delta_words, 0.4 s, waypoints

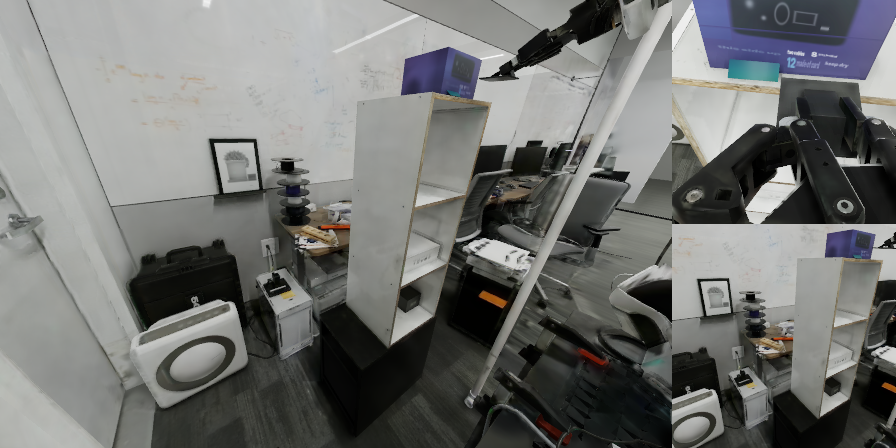R 426 -144 659, -55 47 69, 77 -3 64, 27. Camera 216, 1 40 92, 100 -2 0

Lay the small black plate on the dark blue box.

R left 31 up 95 away 22 tipnear 2 ccw 1 close 27
